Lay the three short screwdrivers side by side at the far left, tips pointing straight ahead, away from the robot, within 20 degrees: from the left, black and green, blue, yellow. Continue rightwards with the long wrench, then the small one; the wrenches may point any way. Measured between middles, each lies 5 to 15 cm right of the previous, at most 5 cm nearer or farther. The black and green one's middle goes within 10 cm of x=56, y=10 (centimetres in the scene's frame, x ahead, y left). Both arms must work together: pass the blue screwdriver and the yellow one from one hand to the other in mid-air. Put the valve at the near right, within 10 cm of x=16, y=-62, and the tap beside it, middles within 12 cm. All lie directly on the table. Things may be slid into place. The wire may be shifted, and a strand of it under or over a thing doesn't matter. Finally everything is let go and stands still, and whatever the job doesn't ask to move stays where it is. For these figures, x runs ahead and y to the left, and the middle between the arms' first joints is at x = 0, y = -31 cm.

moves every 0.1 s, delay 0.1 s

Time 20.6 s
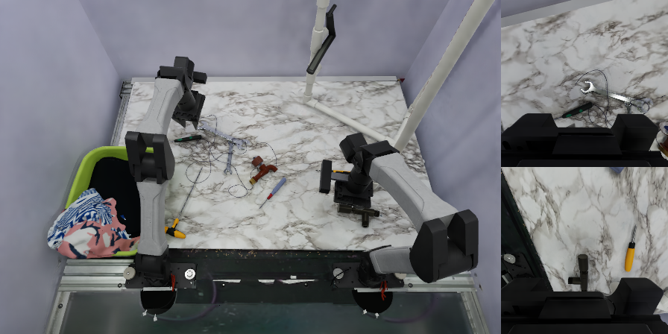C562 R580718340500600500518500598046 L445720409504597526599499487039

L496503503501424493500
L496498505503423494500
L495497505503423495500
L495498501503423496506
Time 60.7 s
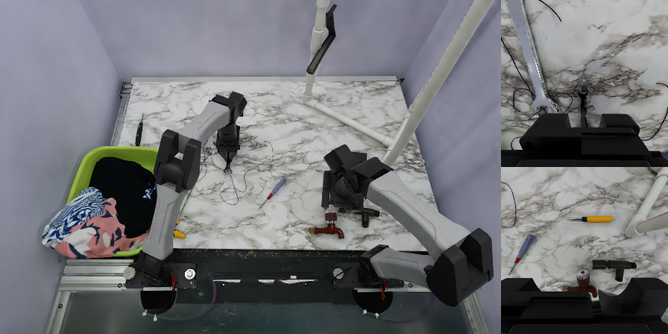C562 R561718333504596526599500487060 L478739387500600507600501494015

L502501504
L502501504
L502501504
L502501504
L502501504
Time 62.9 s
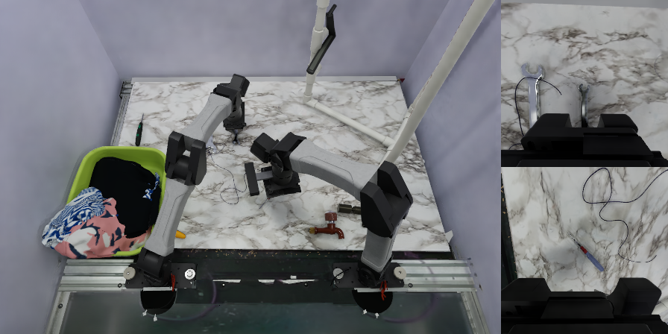C562 R528721355500600507465494593046 L484738420506591541600494499012

R472499514494443498500 L479504488492498507500
R478499510495455499500 L479505481490498507500
R487499503496471499500 L479505476488498508500
R491498500497482500500 L479505475488498508500
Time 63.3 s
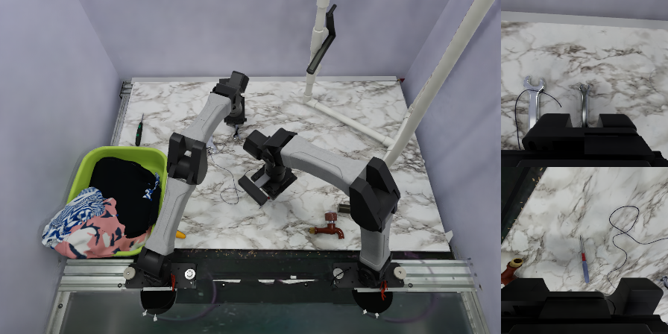C562 R522721360500600503429498570046 L484738424506589544600494500012

R493499499497490500500 L479505475488498507500
R494499498498494500500 L478505472487499507500
R495499498498496500500 L479505472487499507508
R495499498498497500500 L481505472488499507508
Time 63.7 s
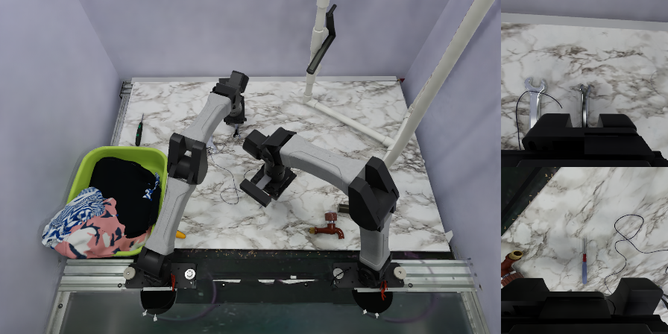C562 R521721360500600501422499562046 L483738424504590544600495501015

R496499499 L484505473488500506500
R497499499 L488504474489500505500
L490504476490501505500
L492504479491501504500
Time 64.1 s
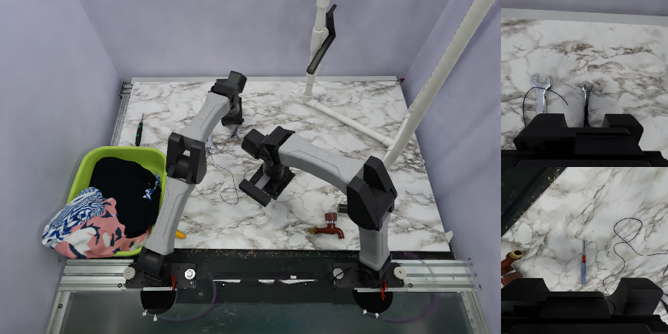C562 R520720360500600500421500561046 L481738422502591542600497503020

L494500482494501502510
L497496488498501500510
L499492493502501499516
L500489497505501498511
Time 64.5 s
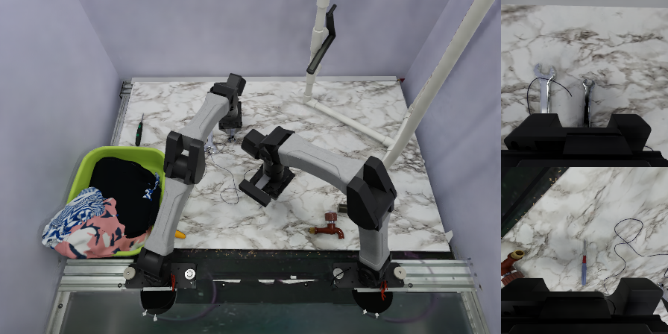C562 R520720360500600500420501561046 L479739417499593537600500502034

L502489502505501498507
L504488506505500498500
L505488510506500497500
L505488510506500497500
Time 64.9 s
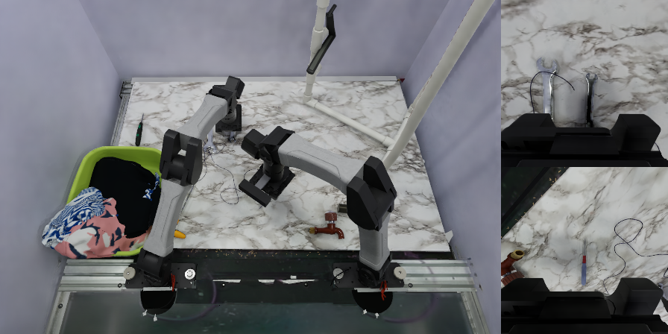C562 R520720360500600500420500561046 L478739415499593536600500502041

L505489510506500497500
L505488510505500497500
L505489510505500498500
L505489510505500498500
L505489510505500498500
L505489509505500498500
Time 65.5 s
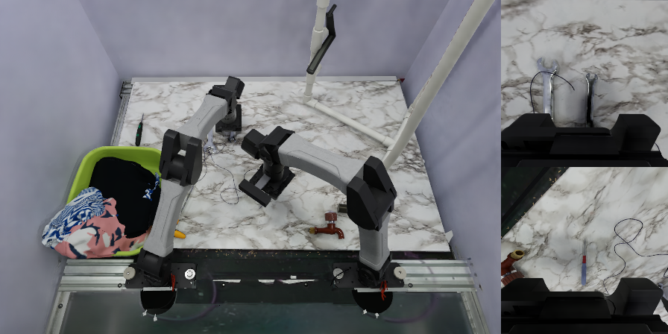C562 R520720360500600500420500561046 L478739415499593537600500502041

L505490508504500498500
L504492505503500498500
L502494503
L501498500
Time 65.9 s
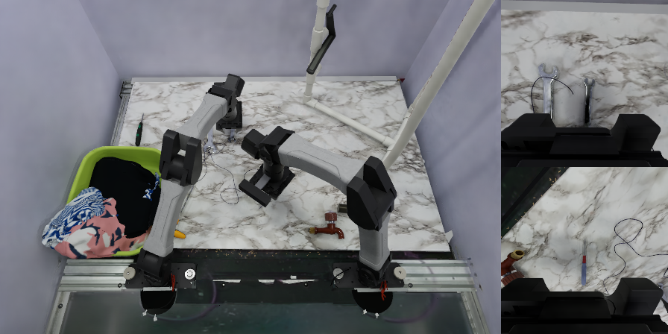C562 R520720360500600500420500561046 L479736417501591540600498502041

hold
L500501498
L500502498
L500502498
